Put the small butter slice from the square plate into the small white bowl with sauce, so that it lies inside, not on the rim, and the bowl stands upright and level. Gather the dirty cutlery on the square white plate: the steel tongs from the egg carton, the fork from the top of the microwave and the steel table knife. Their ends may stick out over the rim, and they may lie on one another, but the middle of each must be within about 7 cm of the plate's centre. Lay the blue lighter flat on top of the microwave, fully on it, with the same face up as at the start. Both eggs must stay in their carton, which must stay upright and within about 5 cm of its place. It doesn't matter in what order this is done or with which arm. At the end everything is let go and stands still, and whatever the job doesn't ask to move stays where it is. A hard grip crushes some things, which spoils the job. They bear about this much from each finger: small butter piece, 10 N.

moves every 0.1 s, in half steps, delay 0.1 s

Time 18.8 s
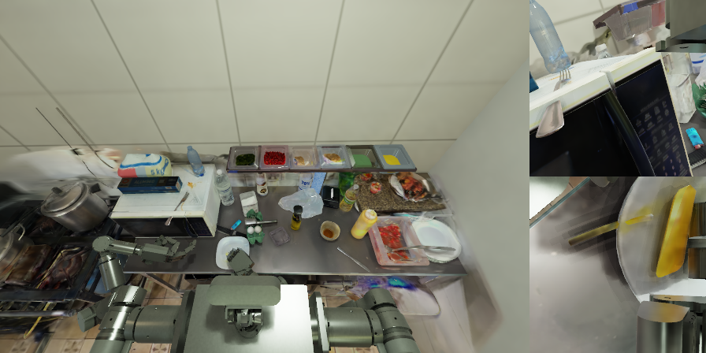C550 R459809350503599512525511404054e544746268 L382746363500536593600501500129e342741291

hold
hold
hold
hold
hold
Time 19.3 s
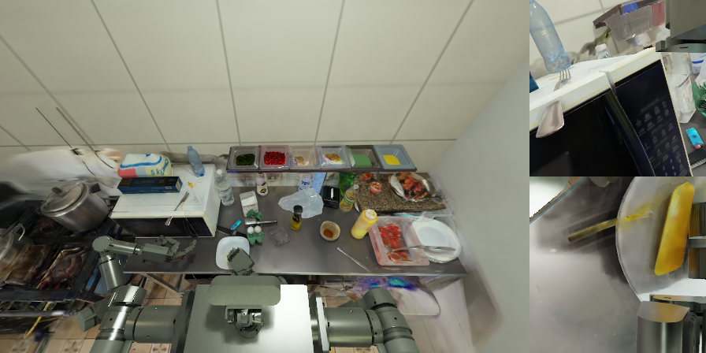C550 R459809350503599512525511404054e544746268 L382746363500536593600501500129e342741291

R507498502
R514496503
R519500504
R516500502
R514498503499502498500
R513498501
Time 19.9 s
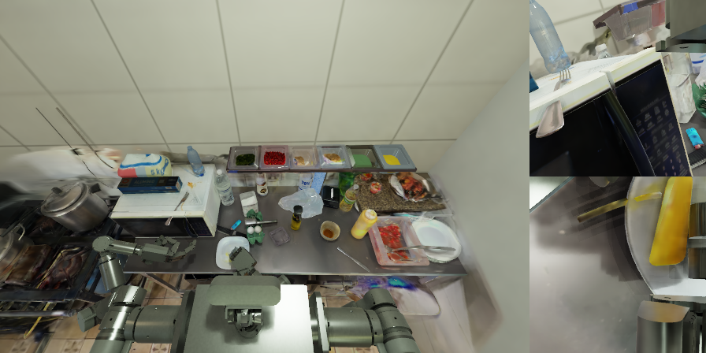C550 R462808351503599512524511404054e547749267 L382746363500536593600501500129e342741291

R511498502
R510500503
R508502503498494501488
R506502504499488503488
R507502506500486504505
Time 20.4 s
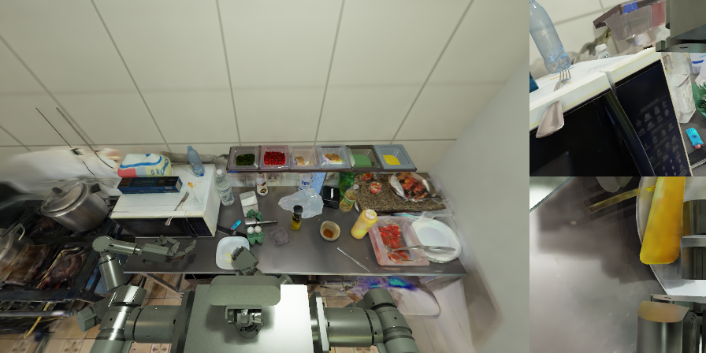C550 R465808351502599511527510404040e552751268 L382746363500536593600501500129e342741291

R507502506500488504500
R504502505501492502500
R504502505501490504500
R504502505500488504500
R505504507500488504500
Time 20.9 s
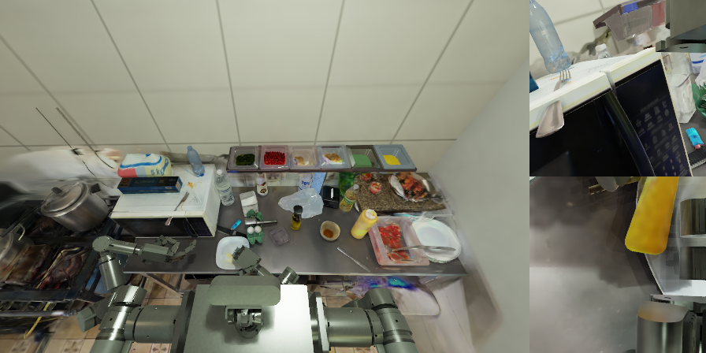C550 R466808353497599511536511407040e562755277 L382746363500536593600501500129e342741291

R502502506500486504500
R502502506501490502500
R502502506501488504490
R501500504500484506490
R504504505500484506500
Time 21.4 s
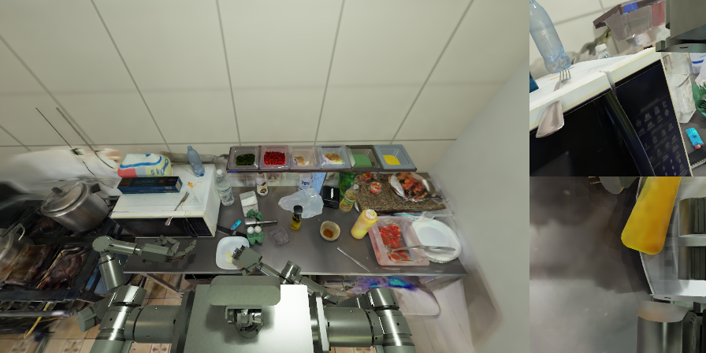C550 R465808353491599509547513413032e570756288 L382746363500536593600501500129e342741291

R505502507500488504500e513492529
R502502506500486504500e510490531
R503502507501482504500
R502502506500482504500
R502502506501488504500
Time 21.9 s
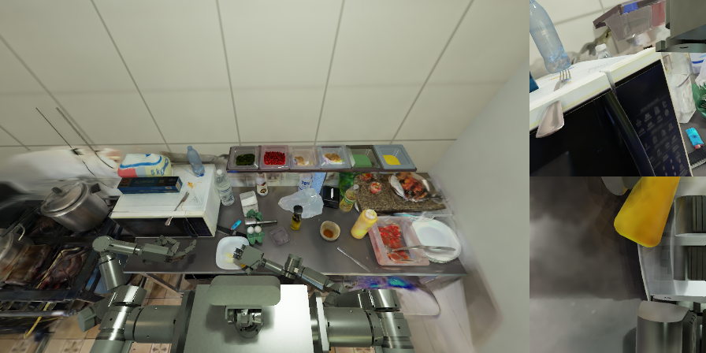C550 R466809354484599506559514420029e574753299 L382746363500536593600501500129e342741291

hold
hold
hold
hold
R500500500500500500491
R500500500500500500491
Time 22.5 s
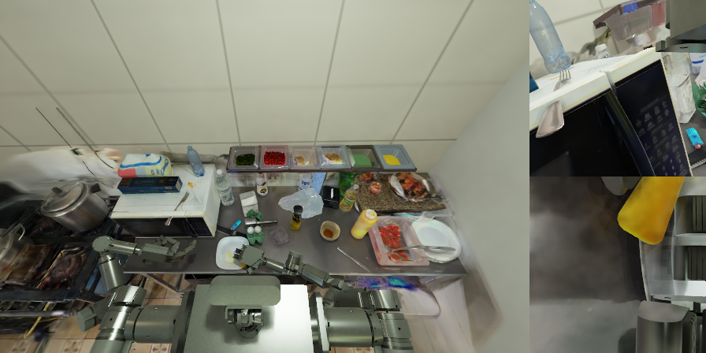C550 R466809355483598506561515423027e574751303 L382746363500536593600501500129e342741291

hold
hold
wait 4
R500484500
R498466501
R518456495
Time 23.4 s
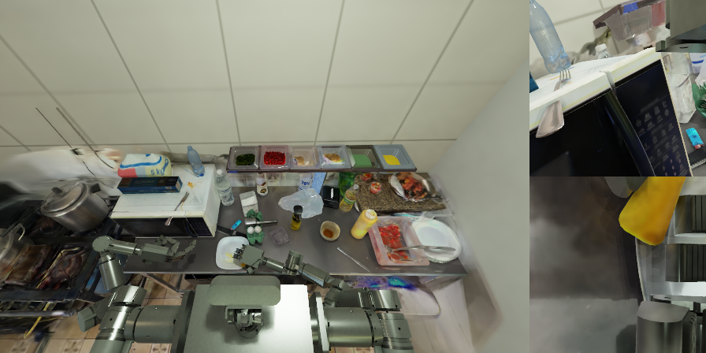C550 R466807355483598506562515423023e577751303 L382746363500536593600501500129e342741291

R535446491
R539444491
R539450489
R524474495
R508496499
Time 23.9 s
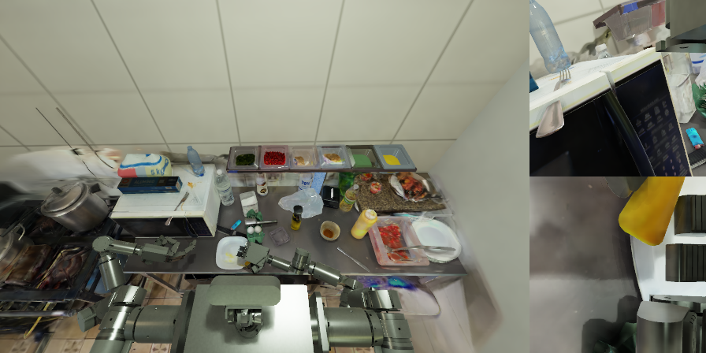C550 R474794352483598506562516423023e591752304 L382746363500536593600501500129e342741291

hold
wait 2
R511500502500504500500
R524498506500506500500
R526498507500506500500
R527498509500508500500
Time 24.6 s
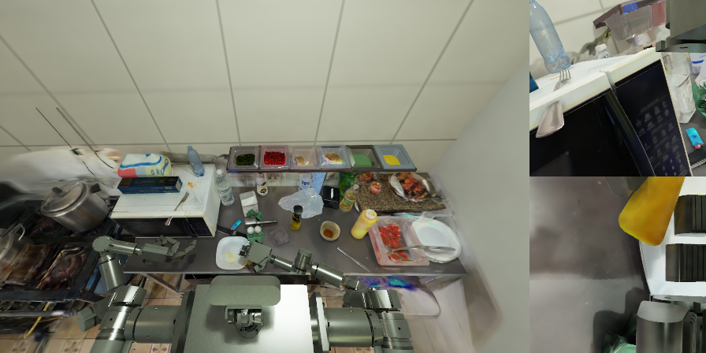C550 R477793353483598507560516421023e594753303 L382746363500536593600501500129e342741291

R519500505500506500500
R519500505500506500500
R524498506500506500500
R526498507500508500500
R527498509500508500500
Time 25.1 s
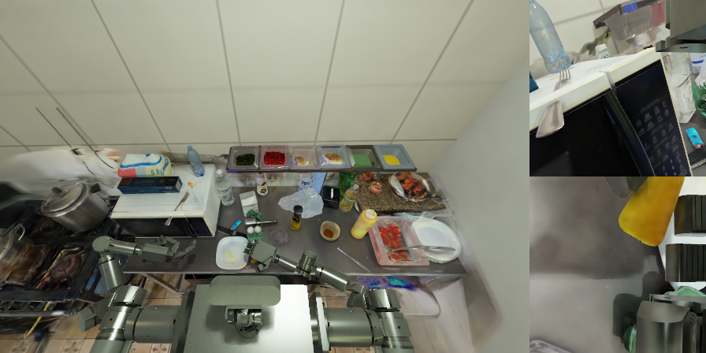C550 R483792355483598508554516418023e598754298 L382746363500536593600501500129e342741291

R526498507500508500500
R526498507502508499500
R526498507500508500500
R526498507500506500500
R526498507500508500500
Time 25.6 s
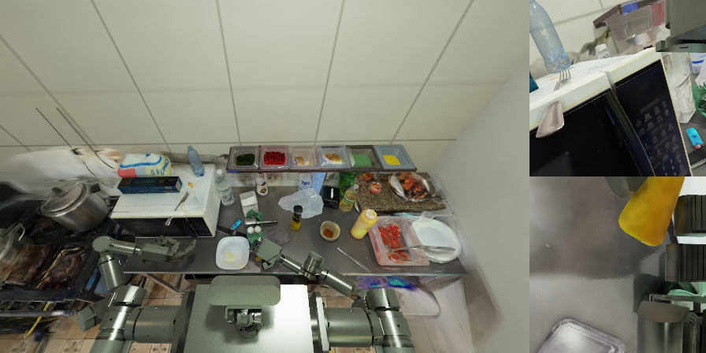C550 R490791357484598509548516414023e601756293 L382746363500536593600501500129e342741291

R526498507500508500500
R526498507500506500500
R527498509500508500500
R526498507500508500500
R526498505500508500500
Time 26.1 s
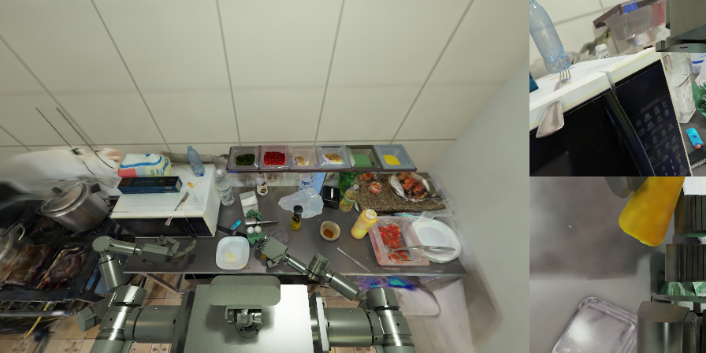C550 R497790359484598511542516411023e604757288 L382746363500536593600501500129e342741291

R526498507502508499500
R524500508500506500500
R526500507500506500500
R527498509500508500500
R526496507500508500500
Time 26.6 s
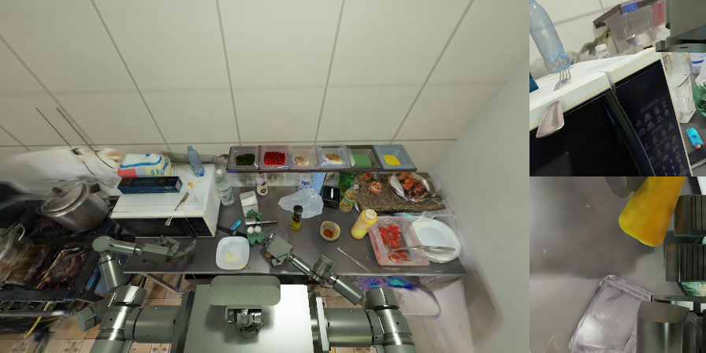C550 R504790362485598512535517408023e606757283 L382746363500536593600501500129e342741291

R526498507500508500500
R526498507500508500500
R526498507500508500500
R526498507500508500500
R526498507502508499500
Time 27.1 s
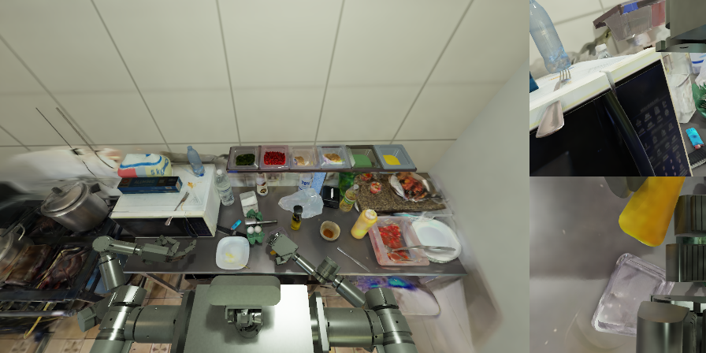C550 R511789364486598513528517405023e608758278 L382746363500536593600501500129e342741291

R526498507502506499500
R524498508500506500500
R525498510500508500500
R526498507500508500500
R526498507500508500500
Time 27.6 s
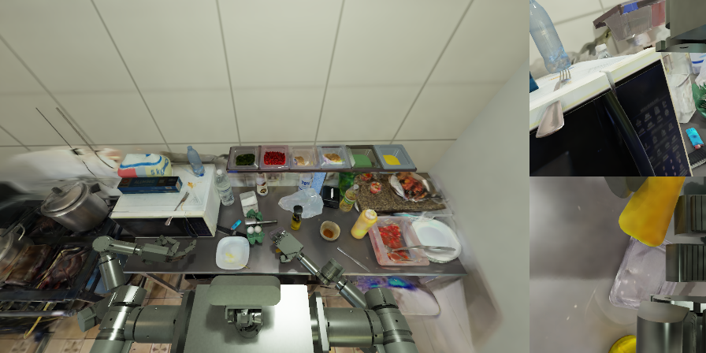C550 R519789366487598515521517404023e609758274 L382746363500536593600501500129e342741291

R526498507500508500500
R526498507500508500500
R524496508500508500500
R524496508500506500500
R526498507500506500500
